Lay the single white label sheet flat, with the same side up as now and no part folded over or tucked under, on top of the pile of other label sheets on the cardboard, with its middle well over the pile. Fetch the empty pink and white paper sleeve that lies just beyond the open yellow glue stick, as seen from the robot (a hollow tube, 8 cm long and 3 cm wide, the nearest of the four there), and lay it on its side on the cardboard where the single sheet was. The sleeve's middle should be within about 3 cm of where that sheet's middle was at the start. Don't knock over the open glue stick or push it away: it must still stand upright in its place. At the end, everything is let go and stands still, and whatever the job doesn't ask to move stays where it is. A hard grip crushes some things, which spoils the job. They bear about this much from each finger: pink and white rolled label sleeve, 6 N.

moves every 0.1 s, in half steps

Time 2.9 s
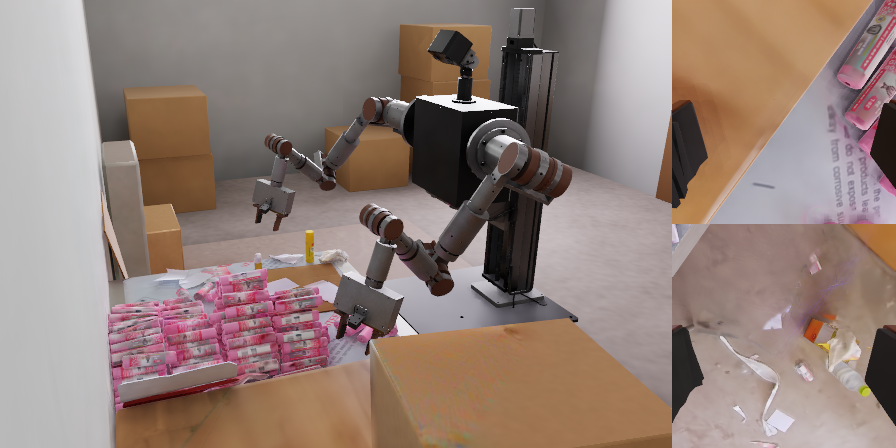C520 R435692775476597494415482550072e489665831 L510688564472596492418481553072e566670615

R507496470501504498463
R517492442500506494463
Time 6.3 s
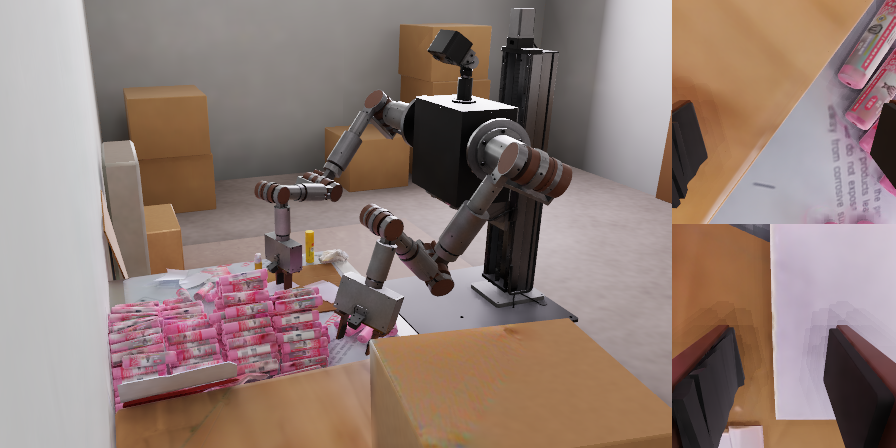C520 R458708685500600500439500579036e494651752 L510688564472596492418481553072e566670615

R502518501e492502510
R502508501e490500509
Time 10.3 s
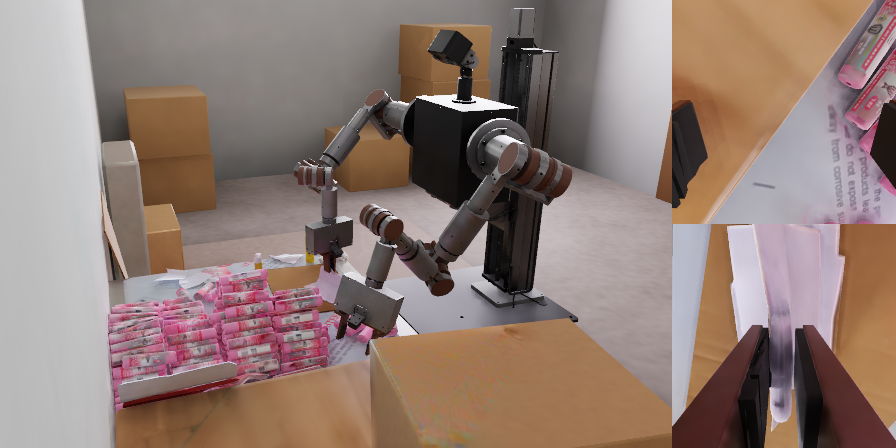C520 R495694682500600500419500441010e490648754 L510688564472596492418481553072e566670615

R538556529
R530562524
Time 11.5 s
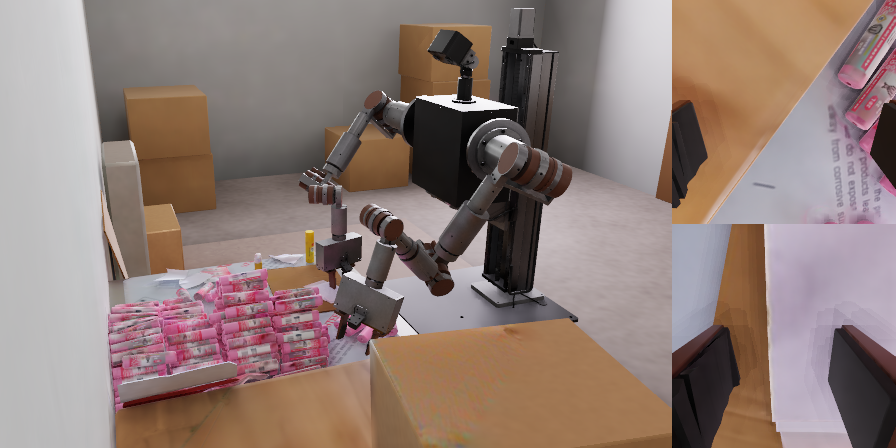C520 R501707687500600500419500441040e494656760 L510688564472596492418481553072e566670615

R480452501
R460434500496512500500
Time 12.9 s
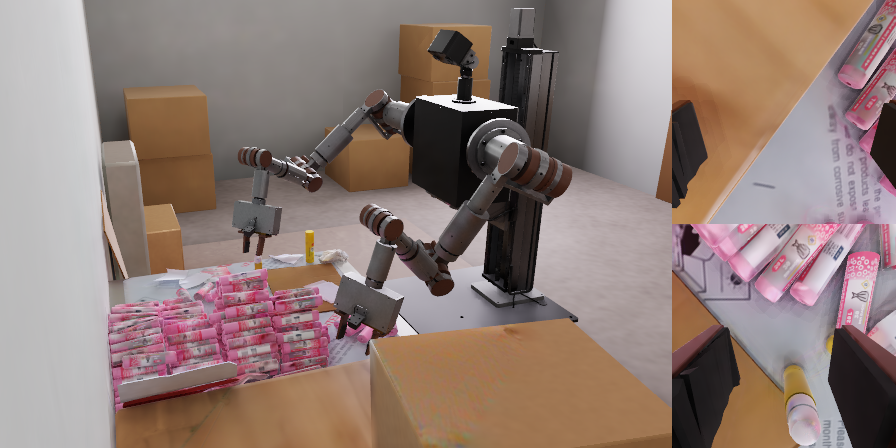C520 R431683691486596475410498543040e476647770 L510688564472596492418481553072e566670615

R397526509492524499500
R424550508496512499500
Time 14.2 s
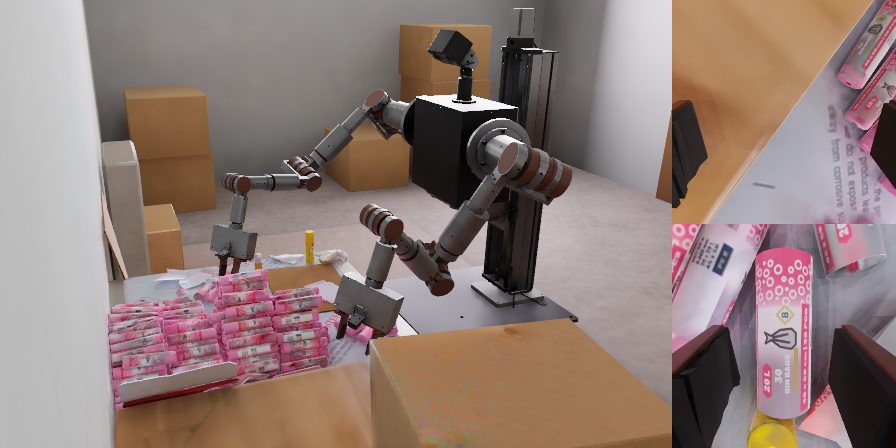C520 R413703692483595473414500552040e476646769 L510688564472596492418481553072e566670615

R502532501
R502522501
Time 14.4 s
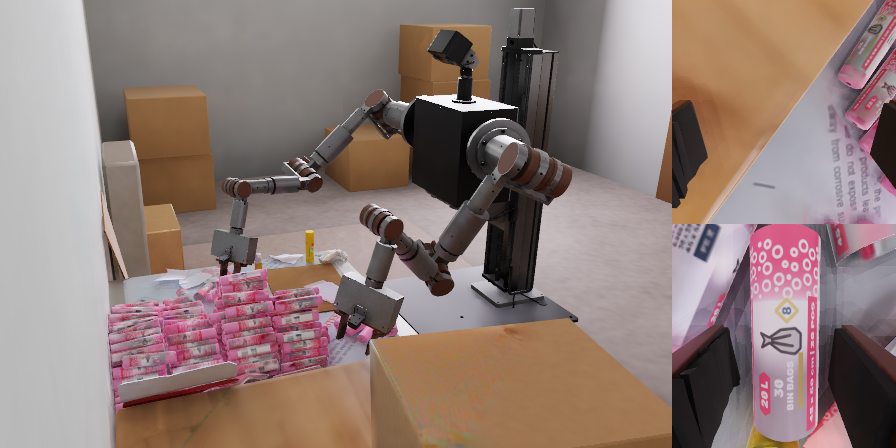C520 R414708692483595474415500552040e477647769 L510688564472596492418481553072e566670615

R500512500
hold
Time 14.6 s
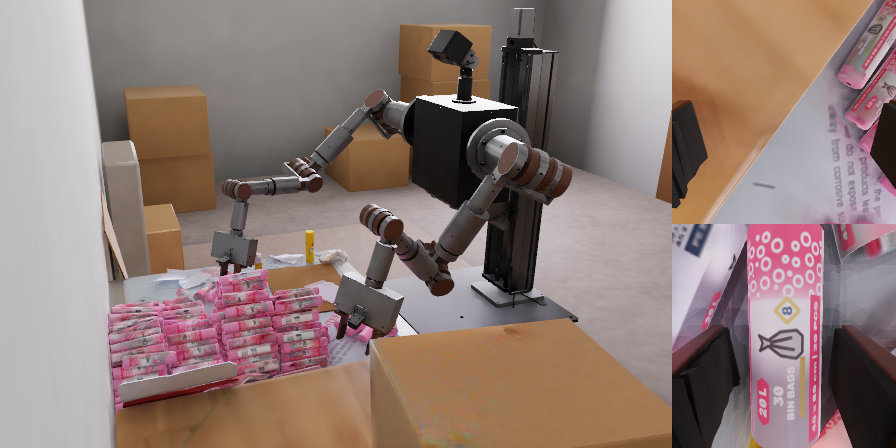C520 R414709692484595474415500552040e477647769 L510688564472596492418481553072e566670615

hold
hold
R500500500500500500495
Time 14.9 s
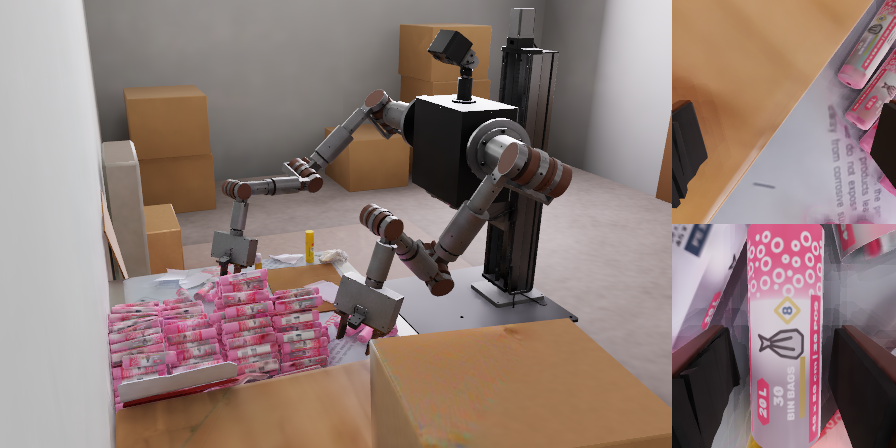C520 R414709692484595474415500552038e477647769 L510688564472596492418481553072e566670615

R500500500500500500495
R500500500500500500495
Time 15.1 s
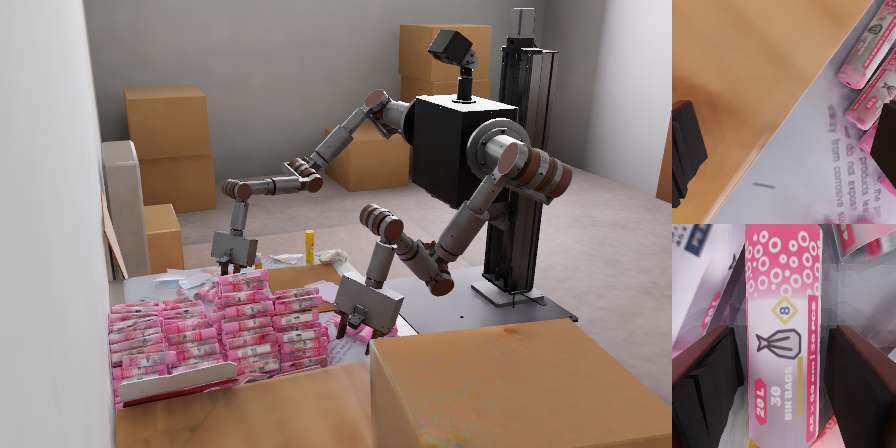C520 R414709692484595474415500552035e477647769 L510688564472596492418481553072e566670615

R500498500500500500495
R500500500500500500495
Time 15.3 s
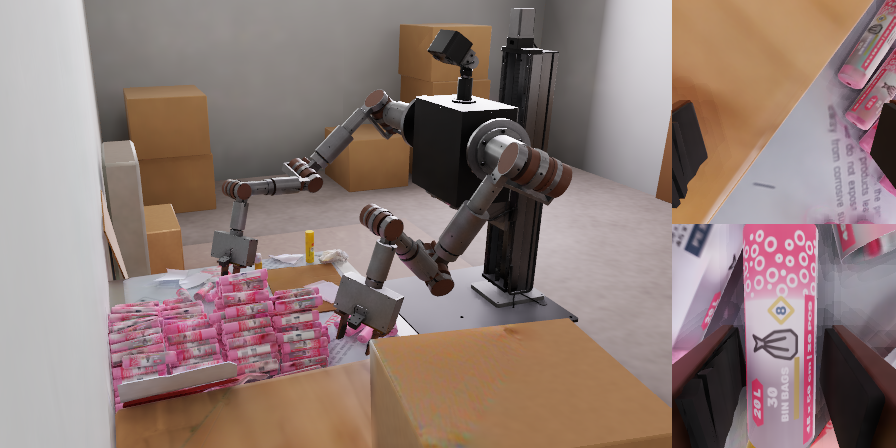C520 R414709692483595473415500552032e477647769 L510688564472596492418481553072e566670615

R500500500500500500495
hold
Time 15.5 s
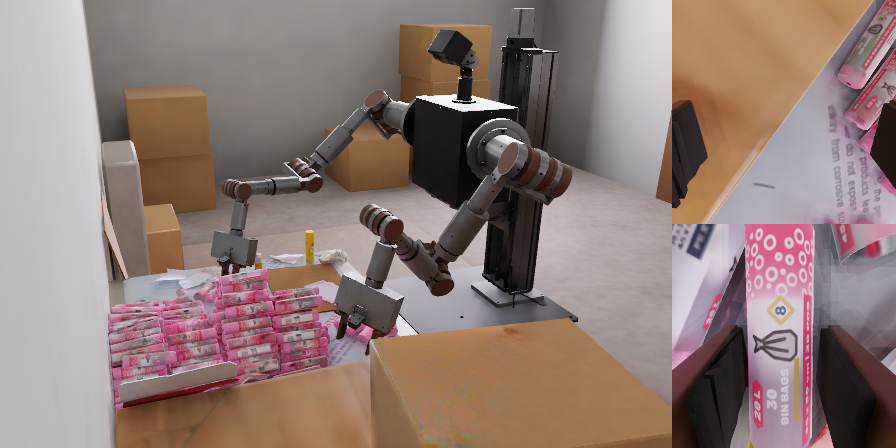C520 R414709691483595473415500552029e477647769 L510688564472596492418481553072e566670615

hold
hold
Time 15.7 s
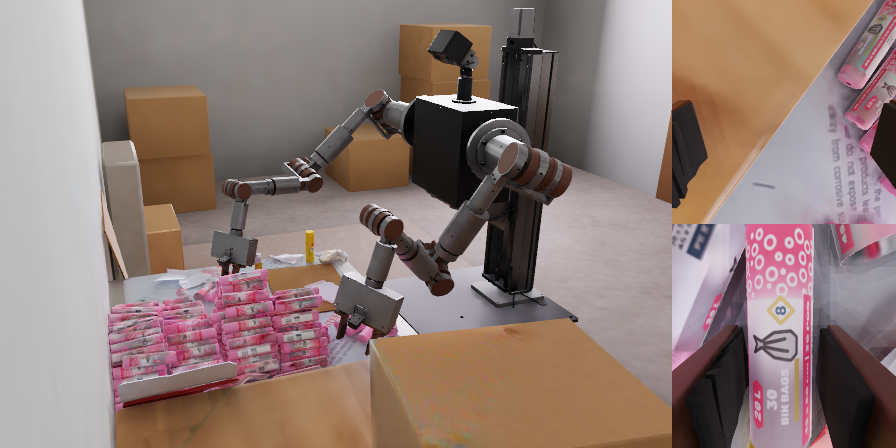C520 R414709691483595473415500552029e477647769 L510688564472596492418481553072e566670615

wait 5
R500480500
R500458500
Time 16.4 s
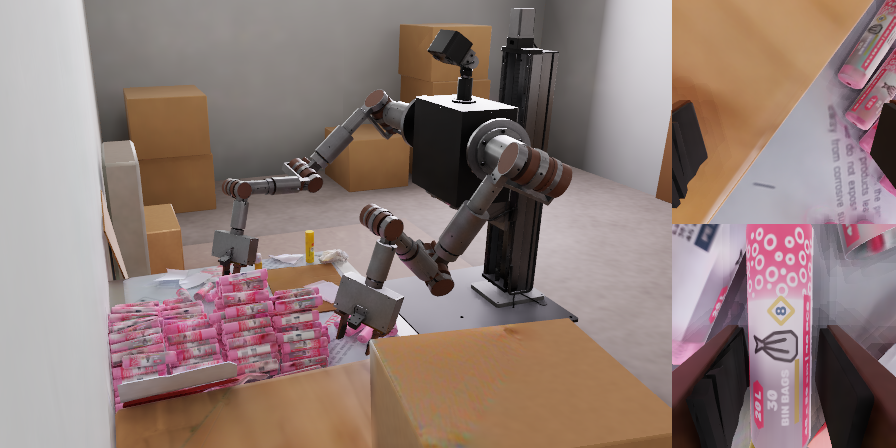C520 R415707692484595474415500552028e477647769 L510688564472596492418481553072e566670615

R498432499
R498414499
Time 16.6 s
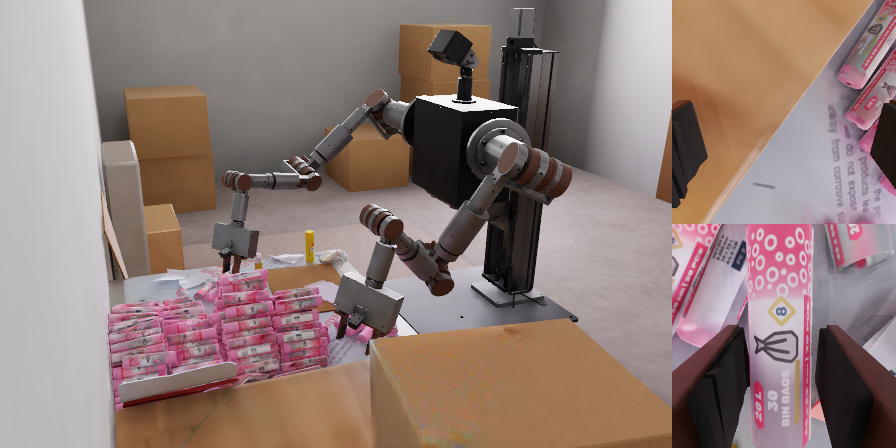C520 R415699691485595474414500552028e475645769 L510688564472596492418481553072e566670615

R501416496499476502500
R508422496500452500500
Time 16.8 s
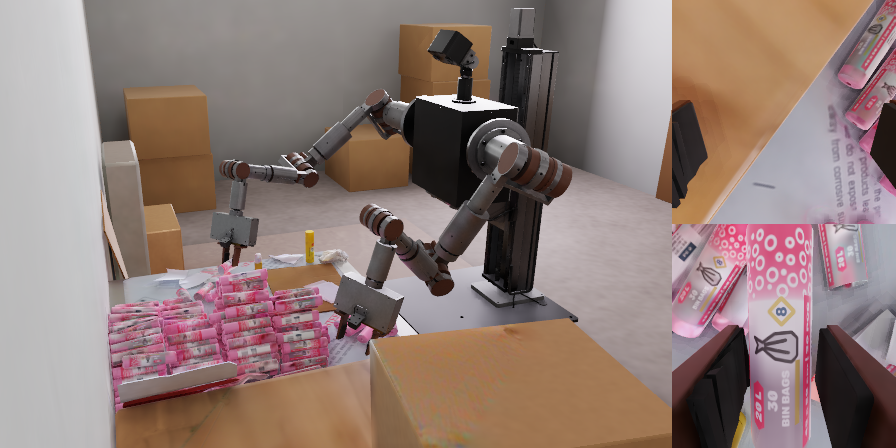C520 R416690691488595472408500540028e472642769 L510688564472596492418481553072e566670615

R523430500500448500500
R540436500499446502500
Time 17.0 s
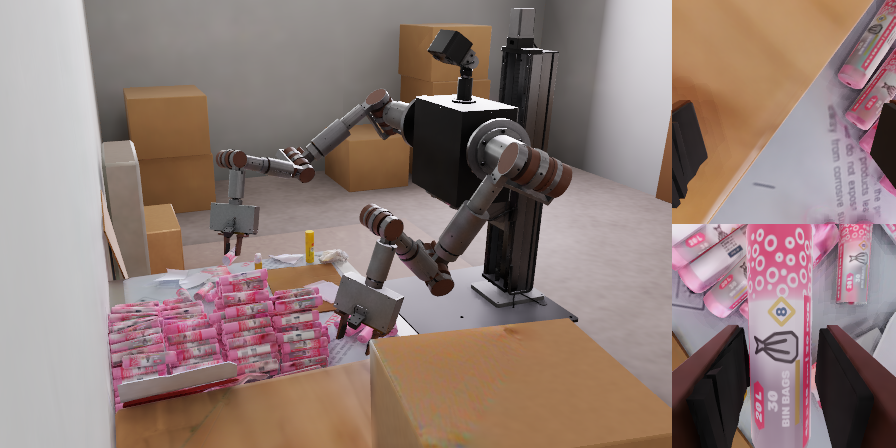C520 R420683691494595470402500520028e470638770 L510688564472596492418481553072e566670615

R555460501499444502500
R566474499498444499500
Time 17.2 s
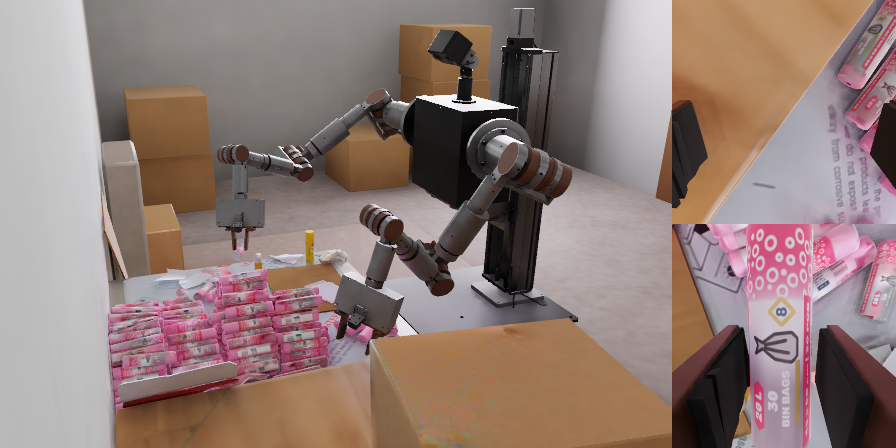C520 R427679691501595469400500497028e469638771 L510688564472596492418481553072e566670615

R570486500500444500500
R572492501500444500500
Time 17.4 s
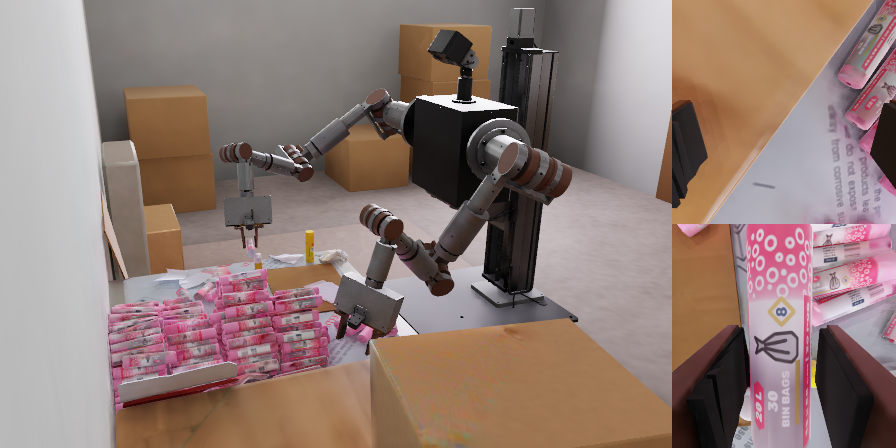C520 R435678691508595470403500475028e469638772 L510688564472596492418481553072e566670615

R574502502500444500500
R570510500500444500500
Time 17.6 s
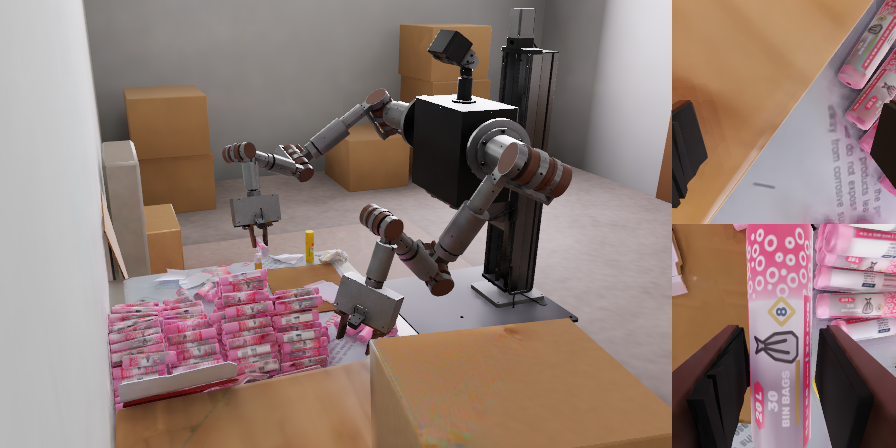C520 R442677691513595472411499455028e469639772 L510688564472596492418481553072e566670615

R561530501500444500500
R553548500500444500500
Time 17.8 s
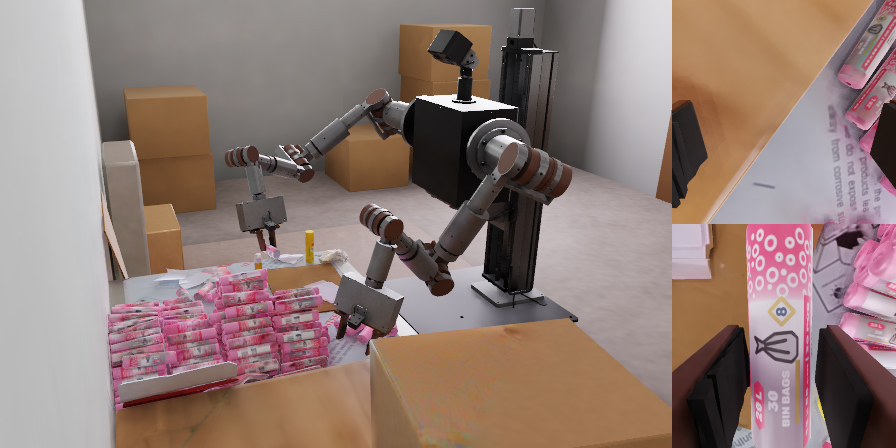C520 R448681692519595476423499436028e470640772 L510688564472596492418481553072e566670615

R538566501500458500500
R523576502500474500500
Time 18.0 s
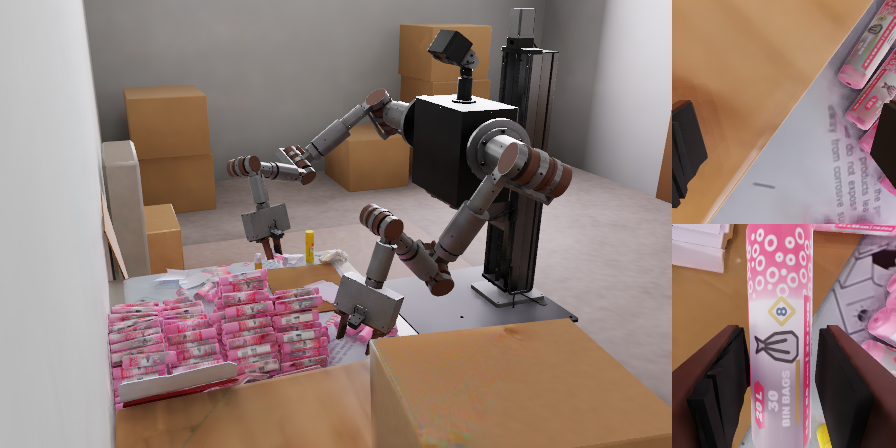C520 R451689692522595478433499426028e471641772 L510688564472596492418481553072e566670615

R516570502503488499500
R513560500
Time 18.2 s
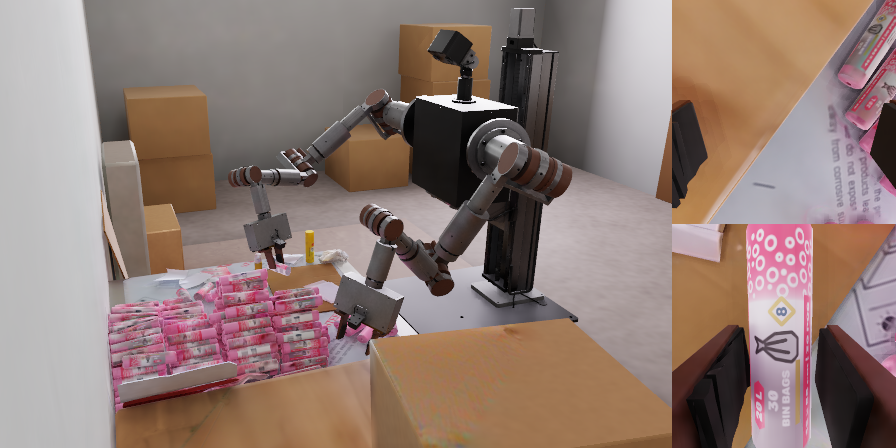C520 R453694692523595480435499424028e472643772 L510688564472596492418481553072e566670615

R508532501
R504508501
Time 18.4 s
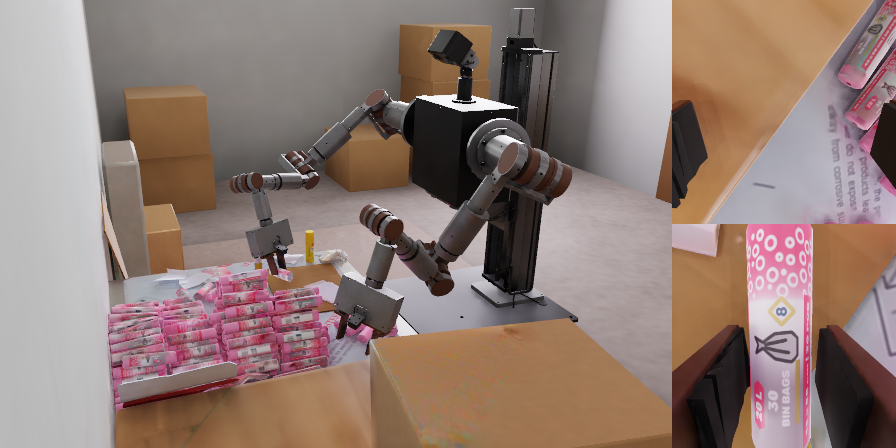C520 R454700692523595481435500424028e474645773 L510688564472596492418481553072e566670615

R500500500
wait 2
R499522502
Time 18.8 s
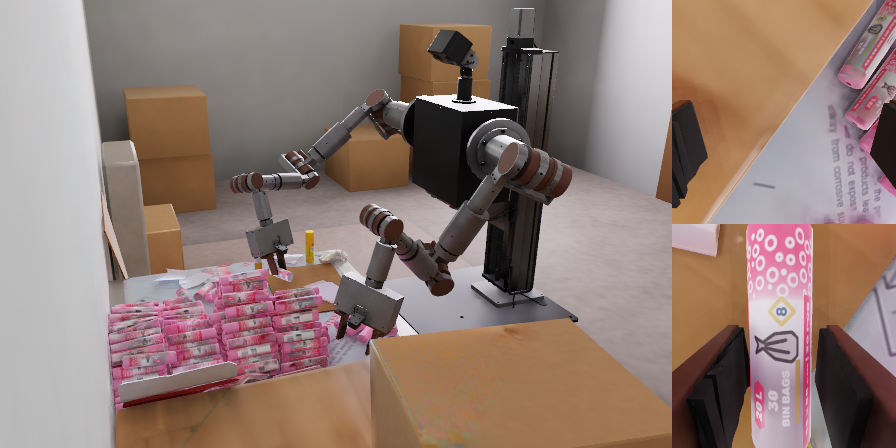C520 R454700692523595481435500424028e474645773 L510688564472596492418481553072e566670615

R500544500
R500540500
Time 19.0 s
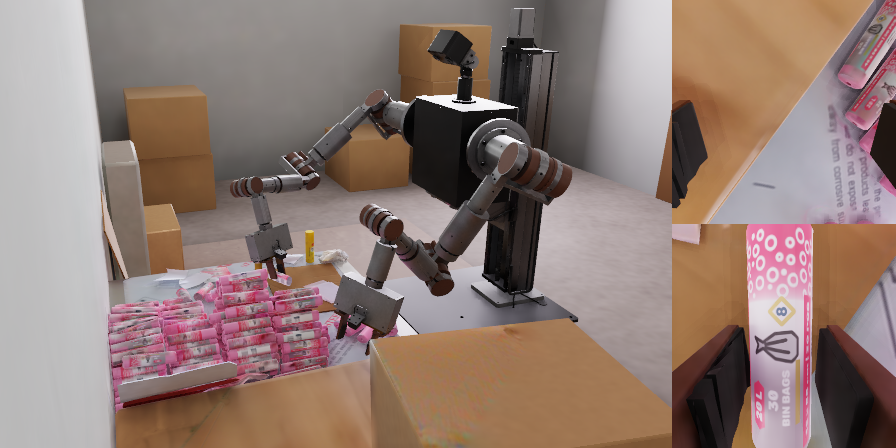C520 R453703692523595480435499424028e474646773 L510688564472596492418481553072e566670615

R501530503
R499514502
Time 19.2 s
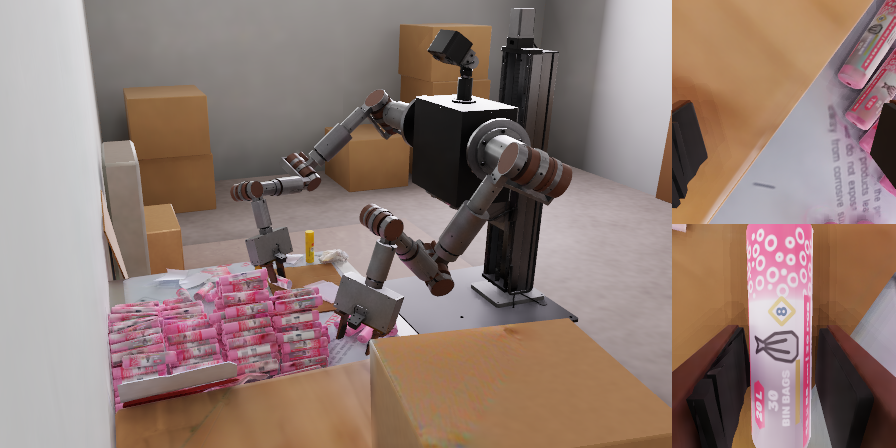C520 R453707692523595480435500424028e475647773 L510688564472596492418481553072e566670615

hold
hold
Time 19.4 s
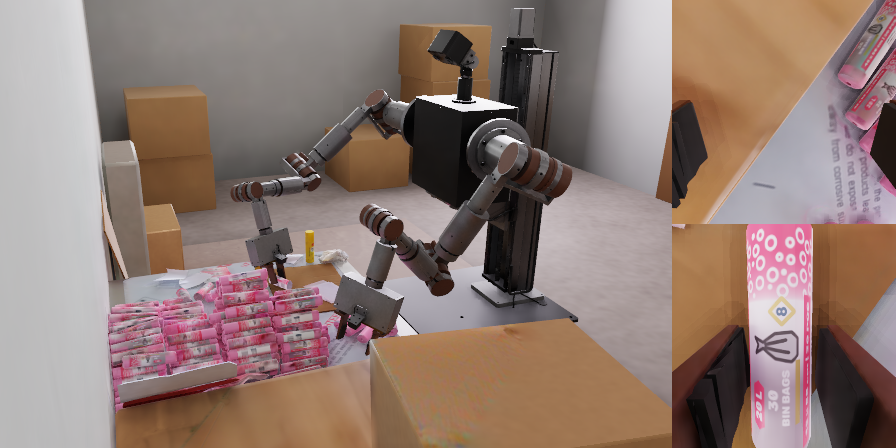C520 R453707692523595480435500424028e475647773 L510688564472596492418481553072e566670615

hold
R500498500500500500512
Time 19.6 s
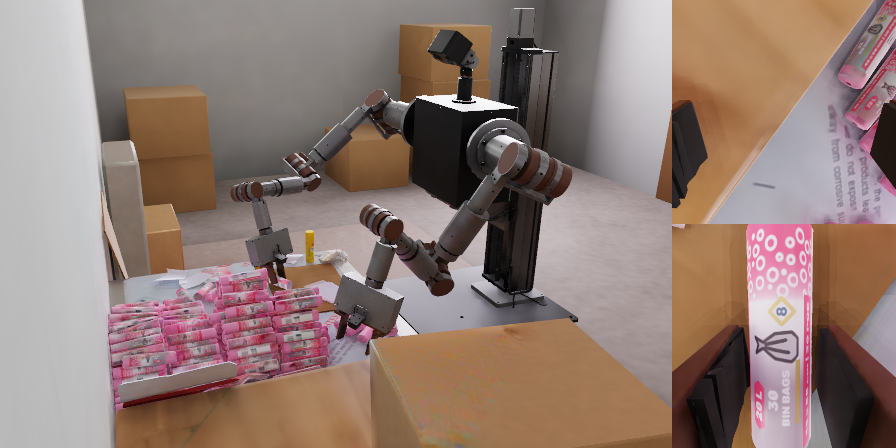C520 R453707692523595480435500424028e475647773 L510688564472596492418481553072e566670615

R500498500500500500512
R500480500
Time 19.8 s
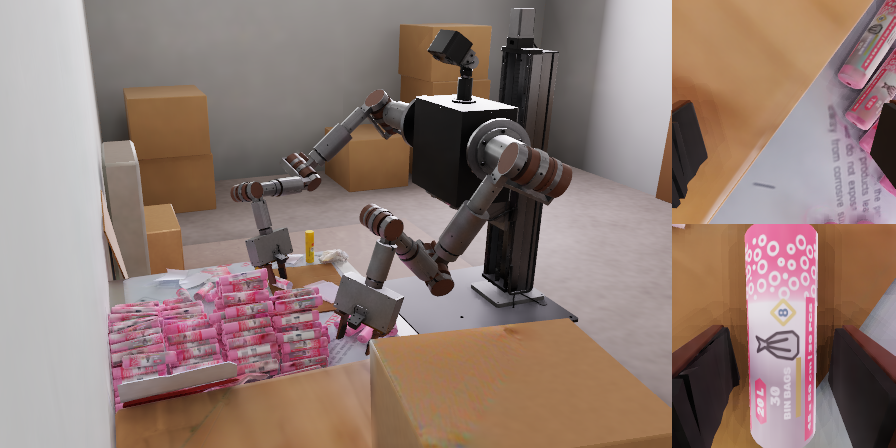C520 R453707692523595480435500424040e475647773 L510688564472596492418481553072e566670615

R500462500
R497436503
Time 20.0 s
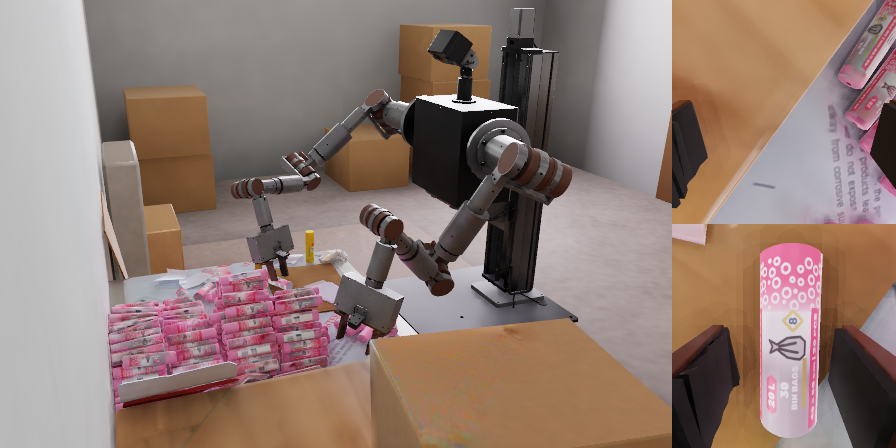C520 R455702693524595481436501423040e474646772 L510688564472596492418481553072e566670615

R492416504
R488422504
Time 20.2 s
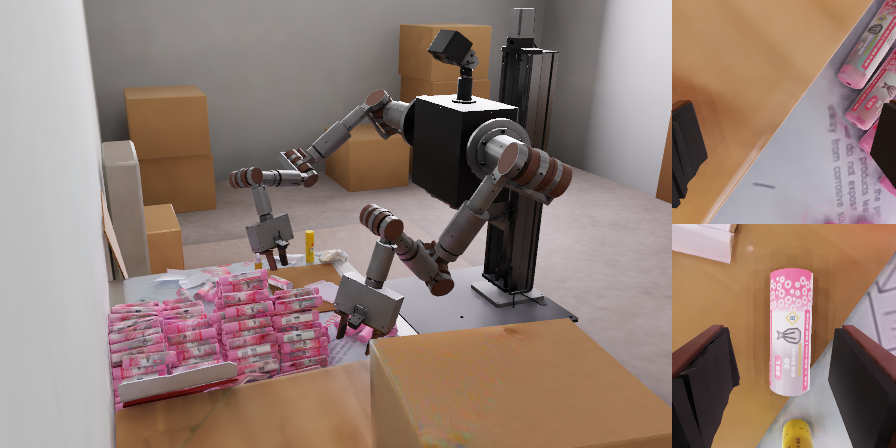C520 R454694693524595482436501423040e472643772 L510688564472596492418481553072e566670615

R487434506
R492466504
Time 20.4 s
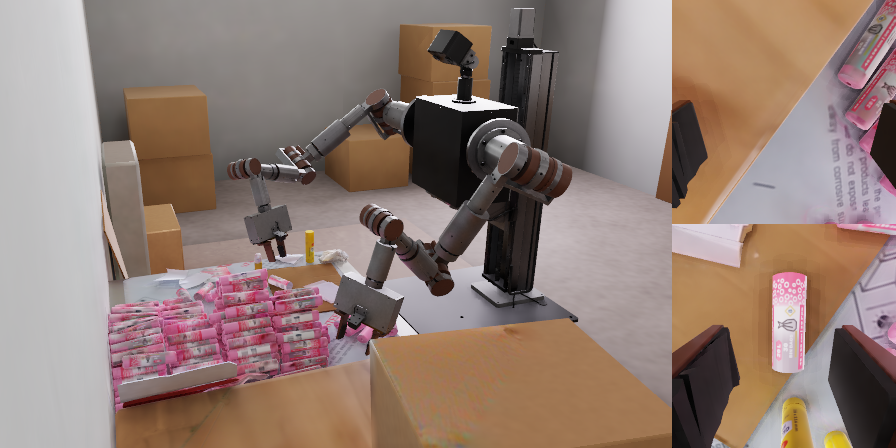C520 R453687694524595481436501423040e471641772 L510688564472596492418481553072e566670615

R496492499
hold
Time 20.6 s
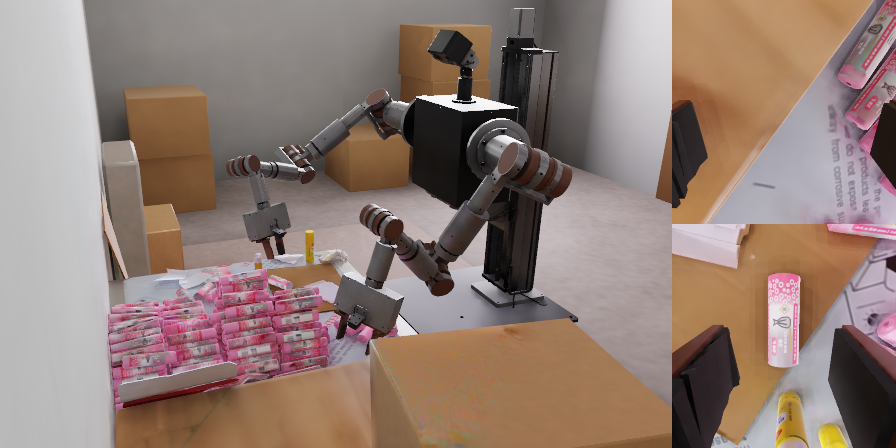C520 R452686693523595481436500423040e470640772 L510688564472596492418481553072e566670615

hold
hold
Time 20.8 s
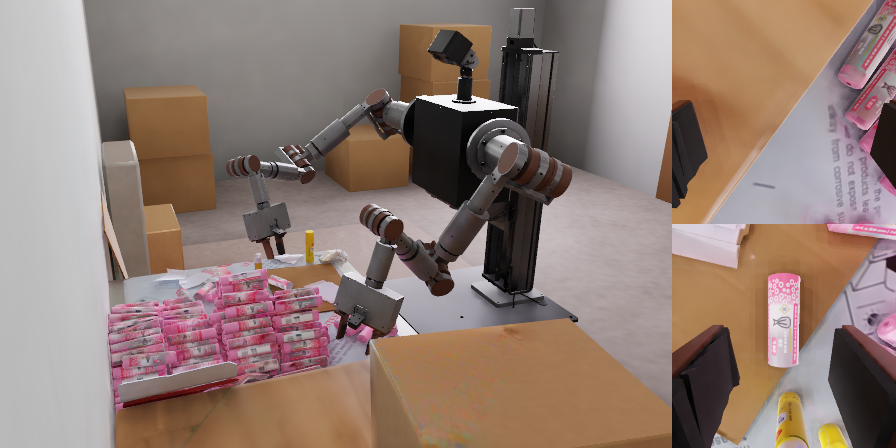C520 R452686693523595481436500423040e470640772 L510688564472596492418481553072e566670615

hold
hold
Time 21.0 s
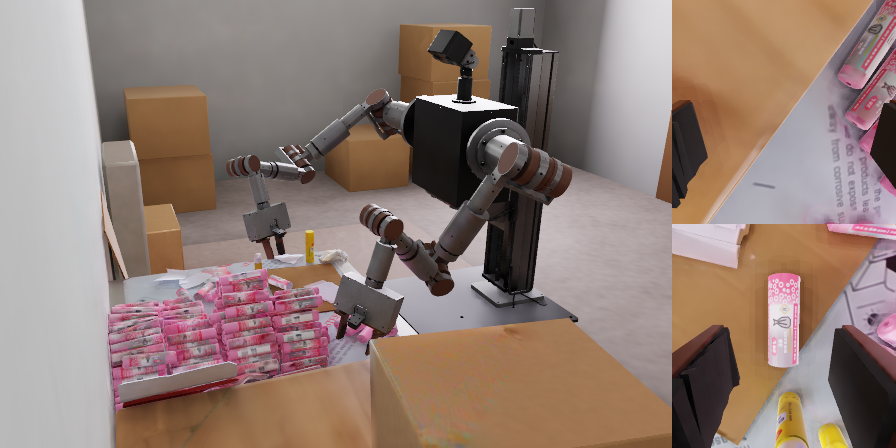C520 R452686693523595481436500423040e470640772 L510688564472596492418481553072e566670615

hold
hold
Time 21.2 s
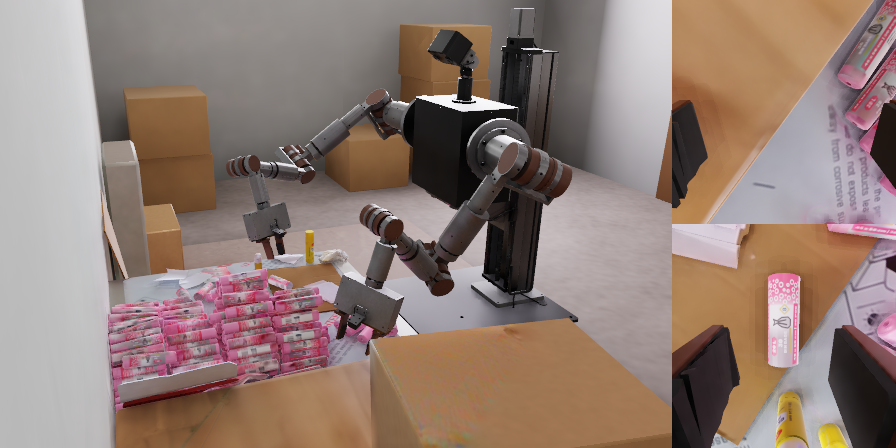C520 R452686693523595481436500423040e470640772 L510688564472596492418481553072e566670615

hold
hold
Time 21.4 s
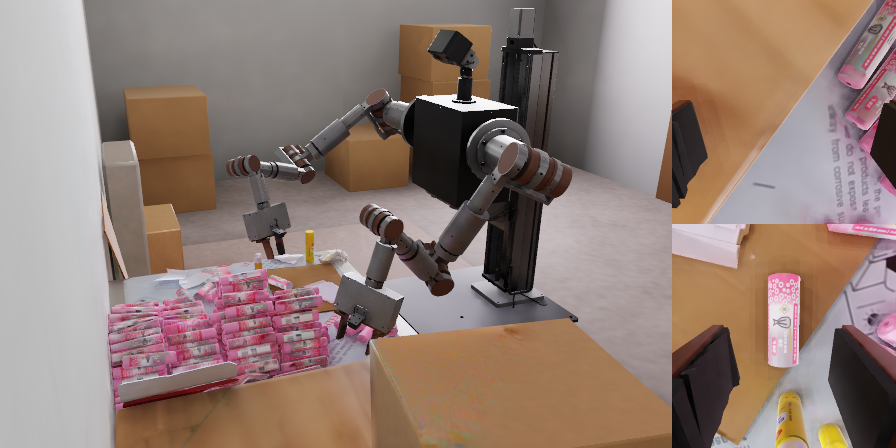C520 R452686693523595481436500423040e470640772 L510688564472596492418481553072e566670615

hold
hold
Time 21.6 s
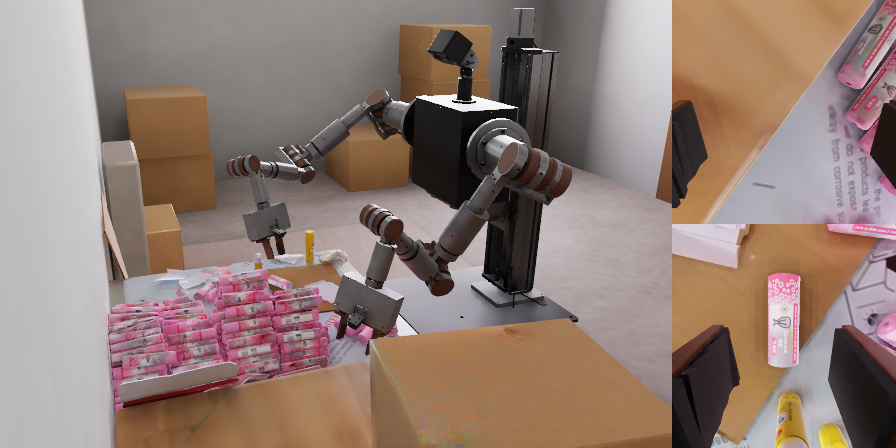C520 R452686693523595481436500423040e470640772 L510688564472596492418481553072e566670615

done
